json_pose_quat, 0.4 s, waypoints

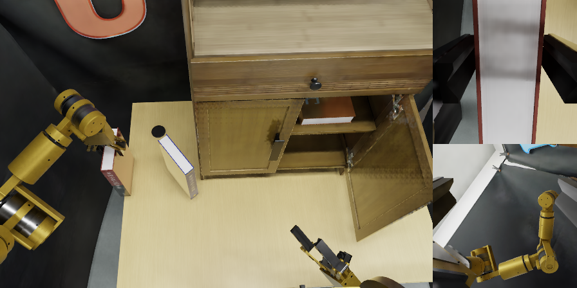R 173 -215 455, 54 60 59, 52 32 -80, 79. L 520 331 221, 13 1 -99, 0 -100 -1, 49. Camera 6 -2 1251, 46 -2 -89, -4 -100 0
{"right": {"position": [0.173, -0.215, 0.455], "rotation": [0.802, -0.436, 0.122, -0.389], "gripper": 0.079}, "left": {"position": [0.520, 0.331, 0.221], "rotation": [0.004, -0.998, 0.000, -0.065], "gripper": 0.049}}

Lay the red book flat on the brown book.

{"right": {"gripper": 0.080}, "left": {"position": [0.520, 0.329, 0.221], "rotation": [0.004, -0.998, 0.002, -0.066], "gripper": 0.000}}
